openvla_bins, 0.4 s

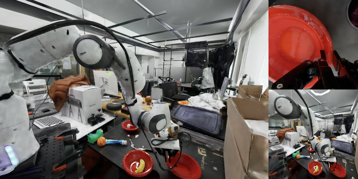R 194 403 620, 17 98 13, -92 11 37, 18. Camera 574, 0 -98 -20

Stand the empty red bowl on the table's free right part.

128 128 128 128 128 128 105
